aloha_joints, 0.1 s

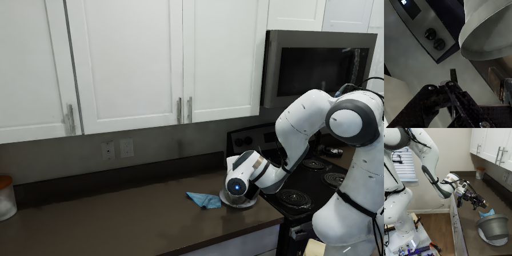R joints -36 -7 28 -150 -104 123 84, 482 -245 240, 37 -89 -27, 35 40 -85, 46. Camera 26 777 794, 56 -77 -30, -81 -59 0
[-0.627, -0.129, 0.494, -2.613, -1.821, 2.148, 1.465, 0.51]

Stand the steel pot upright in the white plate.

[-0.639, -0.109, 0.487, -2.618, -1.896, 2.121, 1.534, 0.51]
